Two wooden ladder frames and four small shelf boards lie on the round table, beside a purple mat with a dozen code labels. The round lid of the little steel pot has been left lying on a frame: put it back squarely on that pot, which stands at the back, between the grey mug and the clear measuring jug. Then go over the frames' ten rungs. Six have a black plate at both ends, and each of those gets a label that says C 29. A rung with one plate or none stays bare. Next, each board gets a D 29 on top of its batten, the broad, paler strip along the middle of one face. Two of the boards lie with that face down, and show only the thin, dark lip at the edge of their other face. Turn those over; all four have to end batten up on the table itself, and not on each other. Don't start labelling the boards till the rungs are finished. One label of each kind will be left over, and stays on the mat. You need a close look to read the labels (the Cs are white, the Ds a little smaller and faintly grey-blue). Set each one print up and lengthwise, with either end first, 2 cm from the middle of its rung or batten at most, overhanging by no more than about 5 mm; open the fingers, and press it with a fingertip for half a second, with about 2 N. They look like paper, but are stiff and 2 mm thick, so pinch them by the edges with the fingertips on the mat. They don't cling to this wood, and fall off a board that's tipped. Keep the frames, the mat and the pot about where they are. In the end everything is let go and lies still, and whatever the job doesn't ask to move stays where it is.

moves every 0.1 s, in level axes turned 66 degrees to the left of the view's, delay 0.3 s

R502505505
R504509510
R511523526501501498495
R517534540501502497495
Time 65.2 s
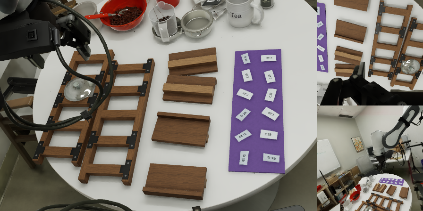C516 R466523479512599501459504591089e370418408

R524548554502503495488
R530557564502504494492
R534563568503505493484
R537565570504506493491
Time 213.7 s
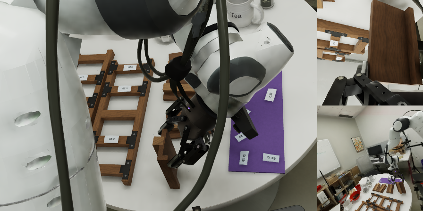C516 R463584442452566558423500437081e433437413

hold
R500504500
R500506500
R500508500
R501509500
R502508499e505504486
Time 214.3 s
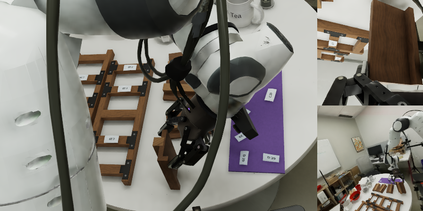C516 R463584442452566558423500436081e434438413

R503507498e503503484
R504505497
R504504497
R504503498498501499514
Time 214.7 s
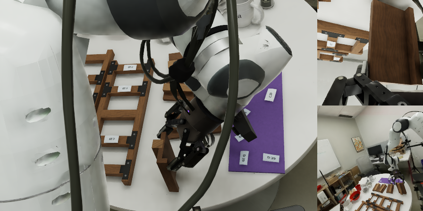C516 R462586443451565558424500435081e435439412

R503503500497501499508e499500489
R502502501498501500508e499500487
hold
R501495496
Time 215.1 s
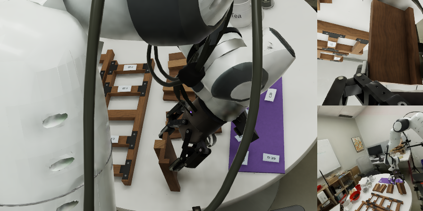C516 R463586442451565559424501435084e435439408

R501490494
R501477495498500500500
R501464496e473478493
R501456498494500498500e460469498
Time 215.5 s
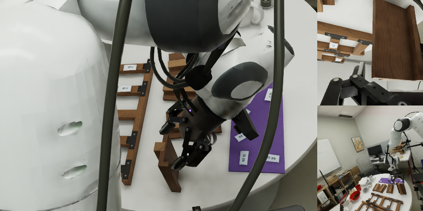C516 R464586442452565558423500436089e434438405

R498452499490501496500
R494462500481502493500
R489473502474502491500
R487484506466503487500
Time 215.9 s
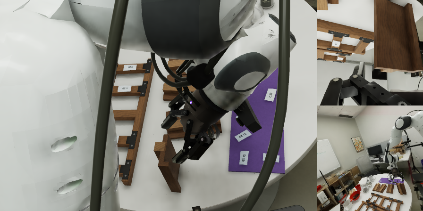C516 R467579441453568556423499437089e429434405

R485490509461504484500
R485493512456505481500
R486492511458506480500
R488492509467505482500
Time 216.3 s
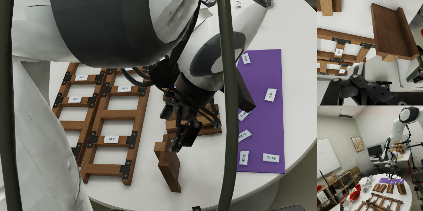C516 R468575441460583539420490440089e419427409

R490493508466506480482
R492496505467507480482
R495497504470507481485
R495501508470507480477
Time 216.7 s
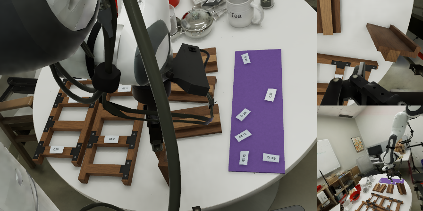C516 R466574445477597502416481449087e407423417

R495501509476505483482
R495505510472506482484
R498509510470506481489
R501513512466507478494
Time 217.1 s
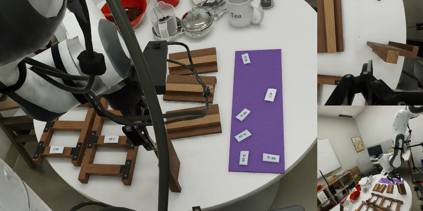C516 R465573446494596473410483460062e405422421

R502516515469506480500
R503518515473505482500
R504517510480504486500
R506514505484503490500
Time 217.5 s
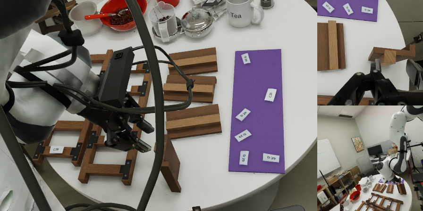C516 R463575448513581442405493469046e411426429

R506509500490502494500
R506503498493501497500
R505500497496501498500
R504497497497500498500
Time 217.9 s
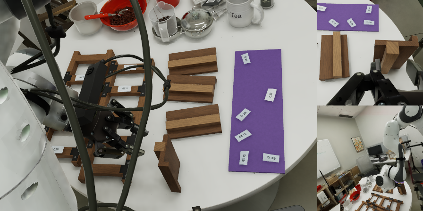C516 R463579452519568430404499472046e419433438

R502497497497500499500
R501497497497500499500
R500498498
hold
